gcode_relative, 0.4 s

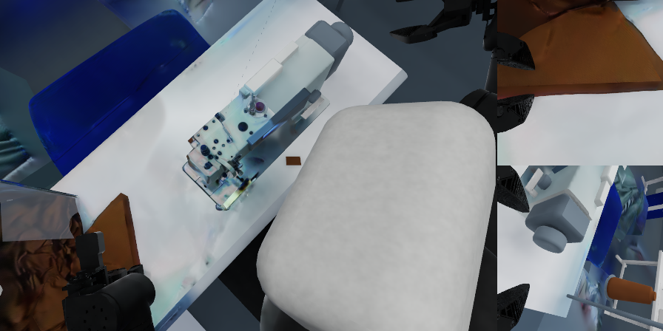R 272 -550 239, 71 40 -58, 49 -87 0, 92. L 317 358 22, 13 -8 -99, -57 -82 -1, 33. Camera 161 56 872, 15 -15 -98, -71 -70 0

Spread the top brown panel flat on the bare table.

T2 G91 G1 X0.5 Y0.7 Z0.0 A0.1 B-0.1 C0.1 S0.0
